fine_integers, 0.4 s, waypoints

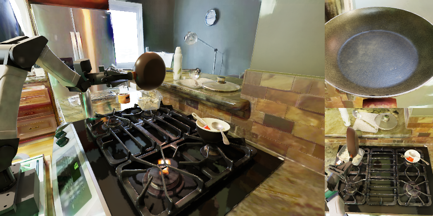R 464 176 245, 93 -35 7, -8 -1 100, 27. Camera 173 -548 381, 53 77 -36, 82 -57 -1
46450,17567,24457,13259,8763,9907,2656

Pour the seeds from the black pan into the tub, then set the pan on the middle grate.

46140,17323,23537,13254,8988,9545,0
